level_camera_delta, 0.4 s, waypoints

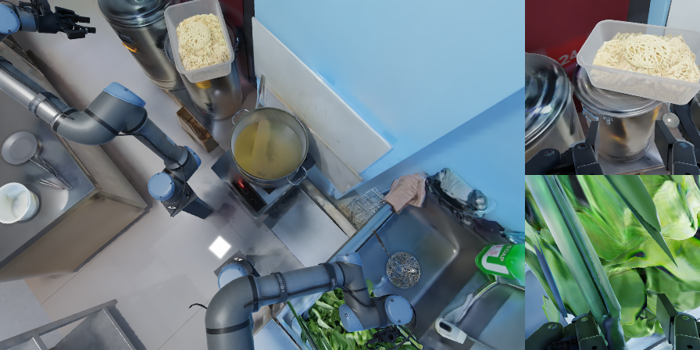R 386 1146 -246, -2 98 -21, -96 -8 -26, 49. L -662 853 814, 69 58 43, 53 0 -85, 50. Camera 1510, 0 97 25, 100 0 0

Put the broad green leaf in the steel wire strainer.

R500515497499501501499 L500500500500500500501
